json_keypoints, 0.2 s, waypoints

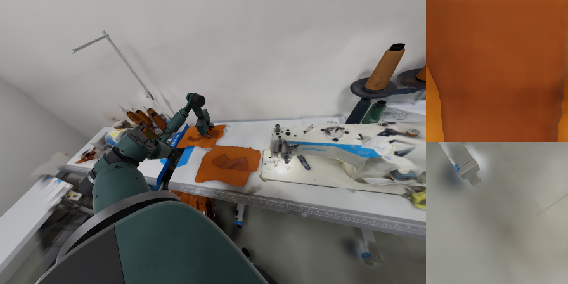R 556 -398 -184, 48 1 -88, -3 -100 -3, 86. L 549 684 35, 1 -1 -100, -76 -65 -1, 64. Base. Head 52 56. Camera 288 41 644, 26 66 -71, 72 -62 -31
{"right": {"points": [497.9, -398.8, -78.8, 557.6, -344.7, -182.2, 554.0, -450.6, -185.5]}, "left": {"points": [547.6, 685.1, 155.0, 517.4, 657.1, 34.8, 580.6, 711.9, 35.2]}, "base": [0.0, 0.0, 0.000], "head": [0.901, 0.977]}

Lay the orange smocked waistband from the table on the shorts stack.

{"right": {"points": [497.7, -399.0, -78.8, 557.4, -344.9, -182.3, 553.9, -450.8, -185.4]}, "left": {"points": [548.1, 685.7, 149.3, 512.1, 652.6, 29.0, 587.1, 717.5, 29.6]}, "base": [0.0, 0.0, -0.001], "head": [0.897, 0.977]}
